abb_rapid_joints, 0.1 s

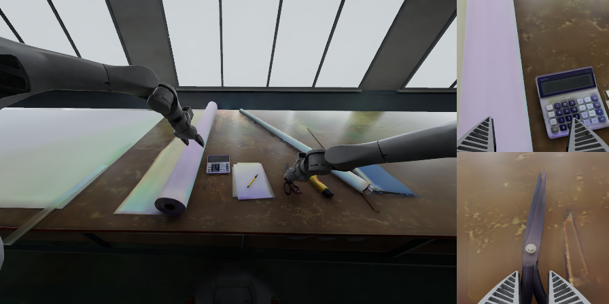R joints 61 -60 -150 -112 132 3 -41, 589 -333 52, 52 -11 -85, -21 -98 0, 29. L joints -70 49 128 -92 -137 39 32, 677 218 238, 49 -9 -87, -17 -98 0, 82. Base. Camera 53 27 639, 81 0 -59, 0 -100 0
T_ROB_R: MoveAbsJ [61.5,-59.5,-150.0,-112.2,132.2,3.0,-40.8], vmax, fine, tool0;
T_ROB_R: g_MoveTo 29.4;
T_ROB_L: MoveAbsJ [-69.8,48.5,127.7,-92.3,-137.3,39.5,31.9], vmax, fine, tool0;
T_ROB_L: g_MoveTo 82.4;
Set_base [0.0,0.0,0.0];

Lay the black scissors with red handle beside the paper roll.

T_ROB_R: MoveAbsJ [60.5,-59.1,-149.9,-111.7,132.2,3.7,-40.4], vmax, fine, tool0;
T_ROB_R: g_MoveTo 0.0;
